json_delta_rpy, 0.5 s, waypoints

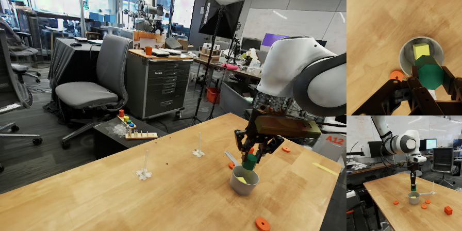R 536 67 127, -3 -3 -100, 66 75 -4, 37. Camera 378 558 456, 67 -60 -44, -61 -78 13

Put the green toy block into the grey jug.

{"arm": {"position": {"x": 1.2, "y": -7.8, "z": 1.4}, "rotation": {"roll": 1.3, "pitch": -1.3, "yaw": 0.8}, "grip": 0.01}}
